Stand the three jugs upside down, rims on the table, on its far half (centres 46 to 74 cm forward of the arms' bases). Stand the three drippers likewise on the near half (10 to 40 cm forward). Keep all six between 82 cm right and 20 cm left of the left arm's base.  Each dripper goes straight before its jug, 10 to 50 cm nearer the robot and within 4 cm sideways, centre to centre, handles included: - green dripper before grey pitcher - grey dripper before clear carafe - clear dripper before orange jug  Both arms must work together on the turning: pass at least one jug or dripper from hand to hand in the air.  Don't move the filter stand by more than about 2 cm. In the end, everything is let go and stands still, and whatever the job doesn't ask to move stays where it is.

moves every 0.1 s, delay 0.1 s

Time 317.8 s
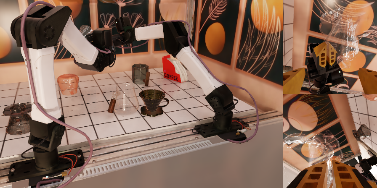C523 R442556523414509450531588463005 L451552508463499593474404489080

R498504504 L493482523507503497474
R499498503 L499484514506504498486
R500493502502500502496 L502484508506504498500
R500493501 L502486505505504498500
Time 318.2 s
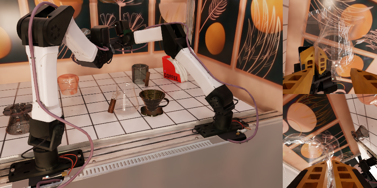C523 R441559524414509450531588463005 L447551514461498592472405486055

R501497501 L502486504505504499500
R501502501 L502486504505503499500
R501502501 L502487504505503499500
R500502500 L501488503504502499500
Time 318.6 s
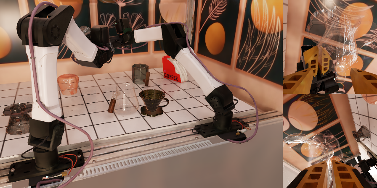C523 R441557524414508450529589464005 L448550514462497593471405486055

R500502500 L501491502503502500500
R500502500 L500495501
L500497500
R500502500
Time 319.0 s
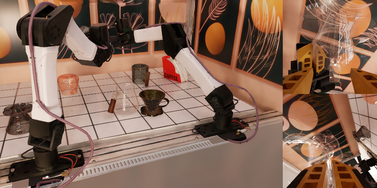C523 R441557524414508450529589464005 L448548515464495593470406483055

hold
hold
R500502500
hold
hold
